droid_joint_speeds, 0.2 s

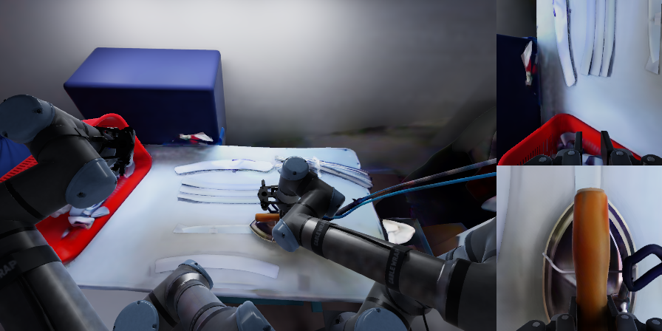R joints -42 -88 -126 -56 90 -44, 371 -95 115, -1 0 -100, 100 3 -1, 28. L joints -43 -54 -108 -87 70 133, 374 382 438, 47 0 -88, -88 0 -47, 20. Camera -47 31 953, 62 1 -78, 3 -100 1

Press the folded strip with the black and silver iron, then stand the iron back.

[-0.01, 0.00, 0.00, 0.00, 0.00, 0.00, 1.00, 0.00, 0.00, 0.00, 0.00, 0.00, 0.00, 0.77]
